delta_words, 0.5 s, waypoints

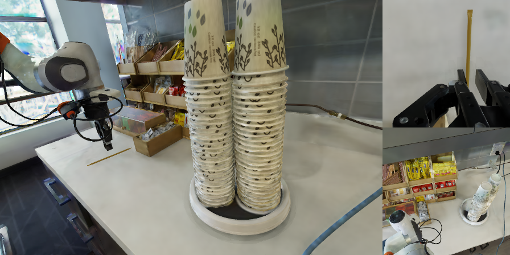R -341 291 610, 0 100 0, -63 0 78, 20. Camera 341, -4 38 92, 99 11 0

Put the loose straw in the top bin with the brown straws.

R left 4 down 40 away 2 tipaway 0 close 1
